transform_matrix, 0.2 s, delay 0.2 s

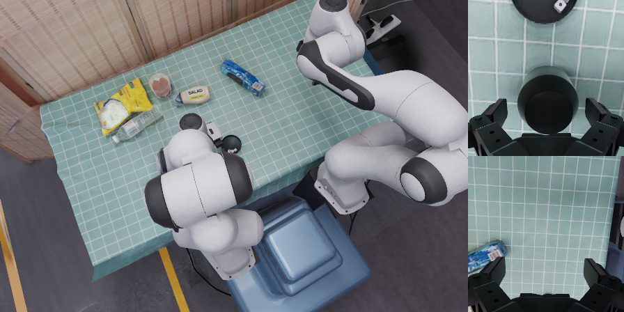R 322 -256 309, -2 0 -100, -100 2 2, 85. L 304 179 64, -2 0 -100, -100 -1 2, 85. Camera -103 253 1368, 26 -14 -96, -47 -88 0
right matrix: -0.025 -0.999 -0.020 0.322 -1.000 0.025 0.001 -0.256 -0.001 0.021 -1.000 0.309; gripper: 0.085
left matrix: 0.011 -1.000 -0.020 0.304 -1.000 -0.011 0.002 0.179 -0.002 0.020 -1.000 0.064; gripper: 0.085

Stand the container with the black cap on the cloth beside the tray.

left matrix: 0.035 -0.999 -0.003 0.301 -0.999 -0.035 -0.001 0.146 0.001 0.003 -1.000 0.168
